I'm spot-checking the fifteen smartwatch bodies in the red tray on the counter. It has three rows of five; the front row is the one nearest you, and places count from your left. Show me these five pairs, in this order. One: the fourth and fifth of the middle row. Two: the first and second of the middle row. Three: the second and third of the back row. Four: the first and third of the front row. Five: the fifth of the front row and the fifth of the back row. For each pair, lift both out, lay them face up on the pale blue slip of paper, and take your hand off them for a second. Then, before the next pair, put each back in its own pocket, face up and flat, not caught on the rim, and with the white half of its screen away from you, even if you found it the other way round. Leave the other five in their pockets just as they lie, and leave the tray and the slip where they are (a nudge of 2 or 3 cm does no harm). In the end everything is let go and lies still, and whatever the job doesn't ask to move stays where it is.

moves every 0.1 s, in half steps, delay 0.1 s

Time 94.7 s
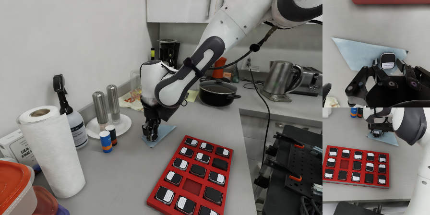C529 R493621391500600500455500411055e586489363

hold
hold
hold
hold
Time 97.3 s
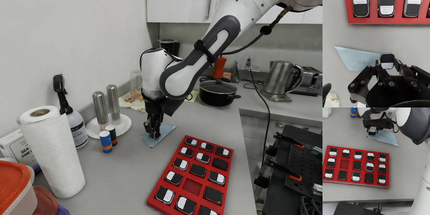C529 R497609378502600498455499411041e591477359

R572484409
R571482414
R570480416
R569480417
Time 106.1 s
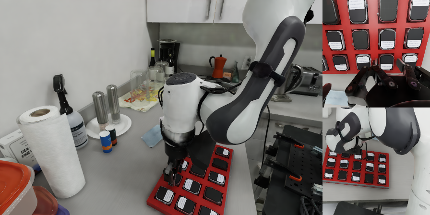C529 R514617333502600500453501412056e592467340

R491504508500494504500
R491502508500494504500
R492502507500494504500
R494504506500494504500
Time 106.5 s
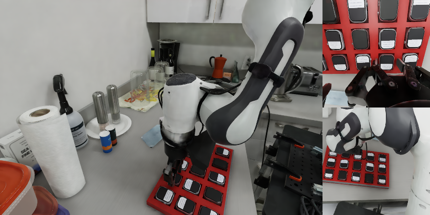C529 R514617333501600500453501412056e592468340

R497504505
R500502504
hold
hold
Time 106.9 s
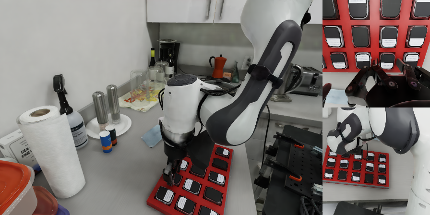C529 R513618334500600500455500411056e591468341

hold
R502498497
R503498495
R502498497
R502498497
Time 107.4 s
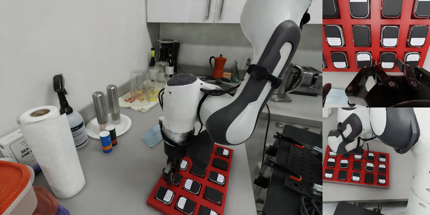C529 R513618334500600500455500411056e591468341

hold
hold
hold
hold
R502500501500502500460
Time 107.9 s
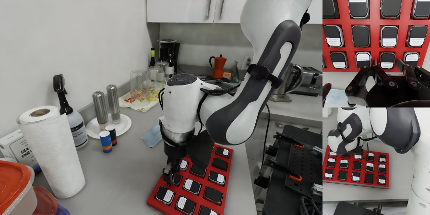C529 R513618334500600500455500411056e591468341

R500502500500502500460
R500502500500500500460
R500502500500500500460
R500502500500500500460
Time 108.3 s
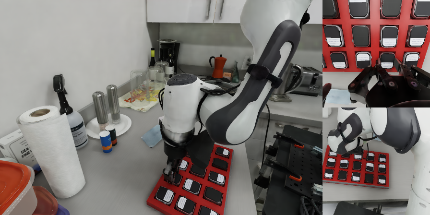C529 R513618334500600500455500411040e591468341

R500502500500500500460
R500492500500500500460
R500482500
R500460500
R500440500
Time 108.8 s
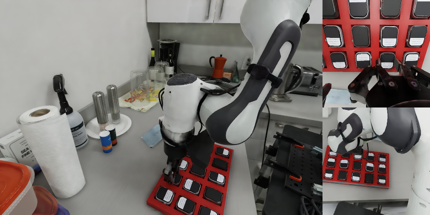C529 R513617334499600500455500411040e592468341

R502436522
R506438542
R509452569
R508464583498502495490
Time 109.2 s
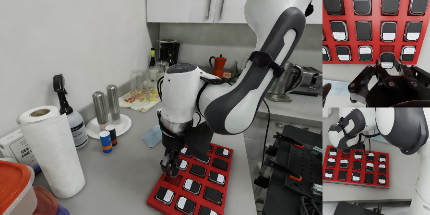C529 R510611338497600501456499410040e595465343

R507478589498502495490
R503484589497502494490
R495488587497500494490
R488488587
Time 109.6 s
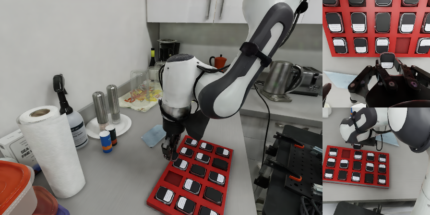C529 R511608352498600501455500411040e597464348

R483492587
R481498586
R480502588
R479504587
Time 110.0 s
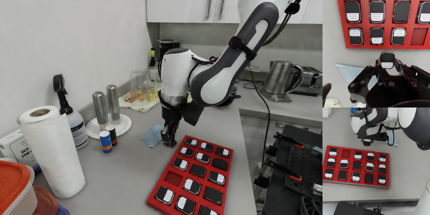C529 R511607369499600501456501410040e598465353

R478504588
R477504590
R478504593
R478504593
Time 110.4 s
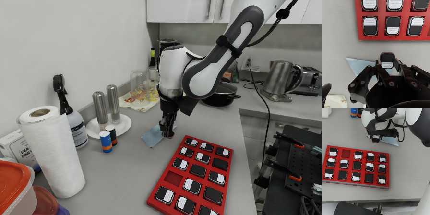C529 R509606383499600501455501410040e598468359

R478506593
R476506592
R476520587
R475530580
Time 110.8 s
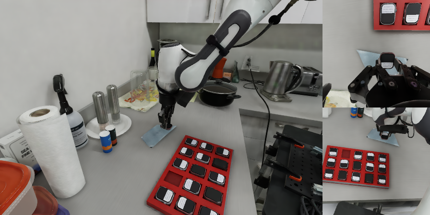C529 R508607398499600501455501411040e598472364

R478530556
R478536543
R480536532
R483534527
